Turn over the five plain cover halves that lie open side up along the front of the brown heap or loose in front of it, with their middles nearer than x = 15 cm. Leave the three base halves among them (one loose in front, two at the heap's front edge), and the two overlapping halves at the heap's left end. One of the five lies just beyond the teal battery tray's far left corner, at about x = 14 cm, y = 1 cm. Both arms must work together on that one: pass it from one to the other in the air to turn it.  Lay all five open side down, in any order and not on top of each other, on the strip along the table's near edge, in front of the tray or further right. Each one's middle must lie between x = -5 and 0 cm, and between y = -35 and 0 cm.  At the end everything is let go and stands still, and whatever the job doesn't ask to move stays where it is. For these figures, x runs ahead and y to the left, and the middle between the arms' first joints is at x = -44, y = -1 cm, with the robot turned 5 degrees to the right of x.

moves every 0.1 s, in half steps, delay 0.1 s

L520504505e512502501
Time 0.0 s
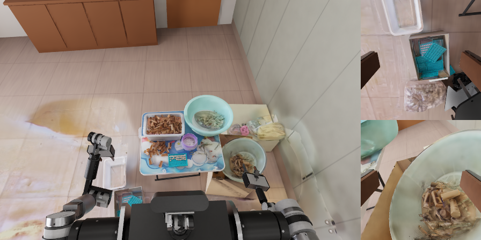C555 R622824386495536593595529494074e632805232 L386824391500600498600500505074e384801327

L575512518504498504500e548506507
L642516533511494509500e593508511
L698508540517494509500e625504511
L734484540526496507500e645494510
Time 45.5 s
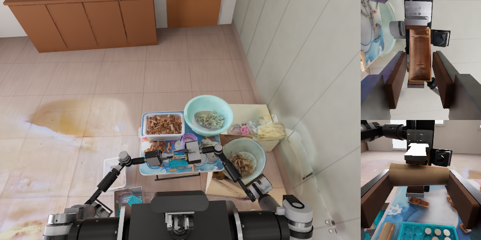C555 R496812396402512486485498599047e615807334 L496812396599491514491400499027e379809313

R516508499491512488500 L478508503497498512500
R518512497487518483500 L474510503495496520500
R516514495483522479500 L476510507493496526500
R516514493483522479500 L476512505493496528500
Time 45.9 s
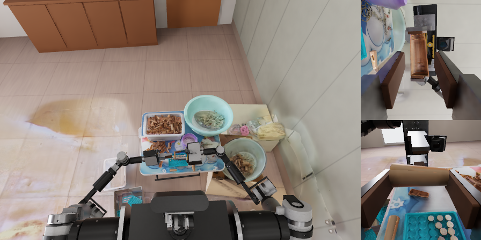C555 R498814396403522496498508600047e621808332 L492814397599505516505400503027e371805316

R516514493483522477500 L474510509494496530500
R514516491483524477500 L474510509494496530500
R512516491483524479500 L474510509496496530500e454454538
R512516491483522479500e529490512 L476512509496496530500e472464530
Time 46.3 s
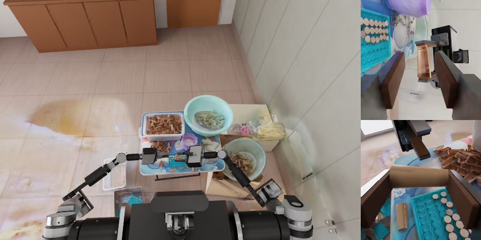C555 R501818394409541511521522595047e628809331 L486816399593531519530405510027e357794325

R512514491483522477500e519488517 L477510511493496528500
R512514491483524477500 L477510511493496528500
R510512493483524477500 L477510513494496530500e511494515
R510512493483522477500 L477510513494496530507e527508511
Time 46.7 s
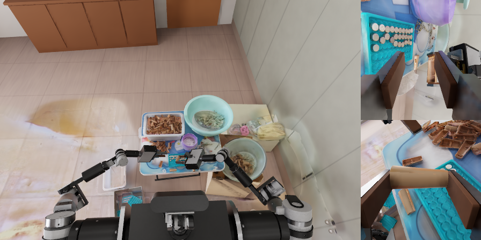C555 R504821392421559519542530586047e628807333 L481819401583553520550415517029e356788331

R510512493483524479500 L481508513493494526507
R508512492483524479500 L479508511493494528500
R508512492483522479500 L479510511493496528500
R506512492483522479500 L479510513493496528500e541502522
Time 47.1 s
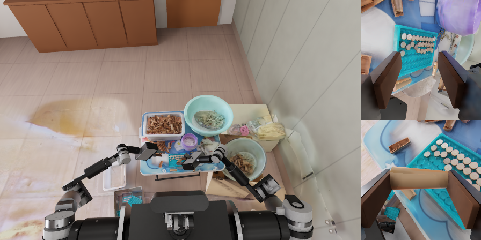C555 R506825390436574522562532572047e621805337 L476822404568570519567429523033e362787336

R506512492483524477500 L479510515493494528500e551510517
R506512492483524477500 L485508513493494526500
R504514492483524479500 L481510513493496528500
R504514492483522479500 L479510513493496528500e550492527
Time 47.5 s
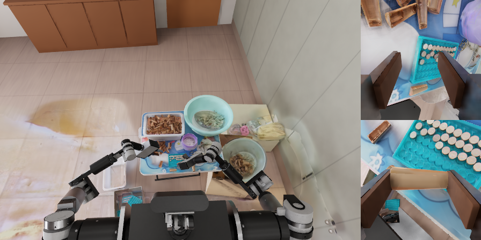C555 R508828389452585522577529556047e611803340 L472824406553583517578444529033e369785341

R506514492483522479500 L481510513493496528500e559502521
R506514492483524479500 L485512511493496528500
R504514492483522479500 L483510511493496526500
R500506496491512486500 L490506507497498516500e540504506
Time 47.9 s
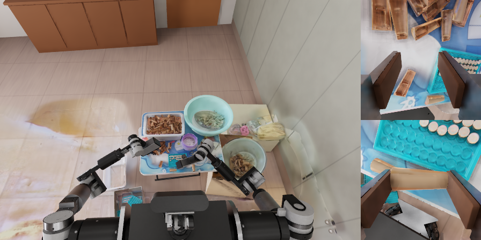C555 R509832387472595516590521538047e600799344 L467827408532594514587465534033e380783347

R500506496491512488500 L490506507497498514500e548514499
R504512496487516485500 L488512505495496518500
R502508496489514487500 L490508509495496518500
R502508496489514489500 L490508507495498516500
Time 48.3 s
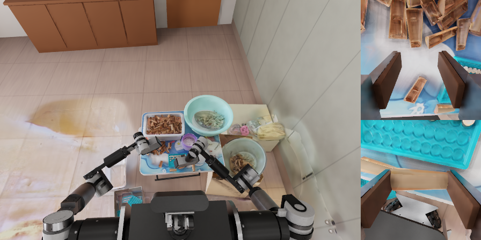C555 R510834386483598511596514526047e593795345 L465829410519597511590478538033e389782349

R502508496489514489500 L490508507497498516500e544504502
R500508496491512488500 L490506507497498514500e550512495
R500506498493510490500 L496508502497498512500
R502506498493510490500e485482513 L494508504497498512500
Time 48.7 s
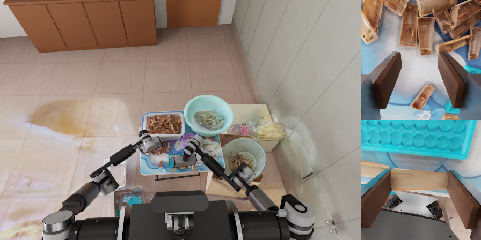C555 R511836385492600505598507517047e587792347 L463831411508599509591489540033e396782350

R502506498494508492500e487484513 L494506504497498510500
R500506500494506494500 L494506502499498510500e530504498
R500506498494508494500 L496506502499498510500e532508494
R502504498496506494500 L498506500496500506500
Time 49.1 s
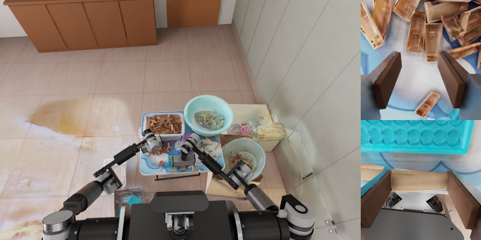C555 R511837385496600501599503512047e585790348 L462832411502600508591495541033e400781351

R500504500498504494500 L496504502498500506500
R500502500498504496500 L496504502498500506500
R500502498 L498504502
R500504500 L498504502e512508493
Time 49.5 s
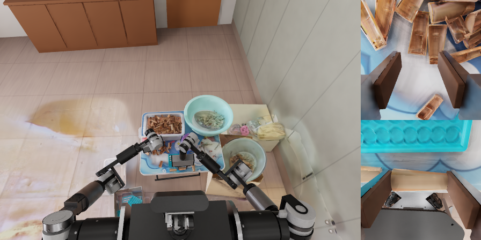C555 R511838385499600500600501509047e583789348 L461833412498600506591499541033e403780351

L498504500e512510491
R500504500 L500506498
R500504500 L498506500
R502504498 L498506500500500502500
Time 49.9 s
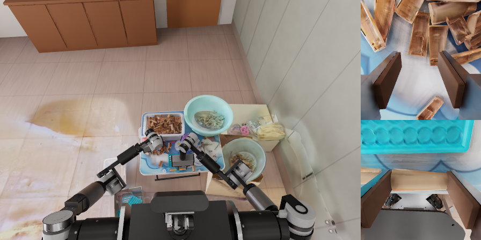C555 R511839385499600500600501509047e583789348 L461834412498600506591499541033e404781351

R502504498 L498504500
R500504500 L498504500
R500504500 L498506500
R500504500 L498506500
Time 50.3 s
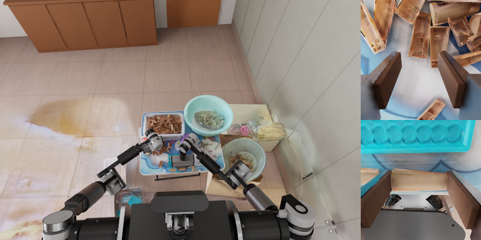C555 R511840385499600500600501509047e583789348 L461834412497600506591500541033e404782351

R500504500 L498504500
L498502500
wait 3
R500502500 L500510502
R500504500 L500518502
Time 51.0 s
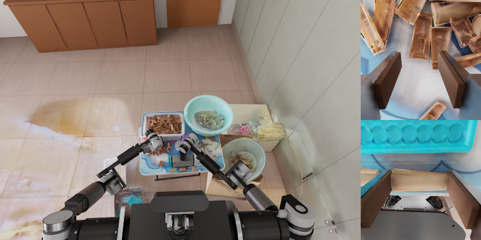C555 R511840385499600500600501509047e583790348 L460836412497600506591500541033e404782350

R500506498 L498520500
R500506498 L498518500
R500504500 L500516500
R498504500 L500512500
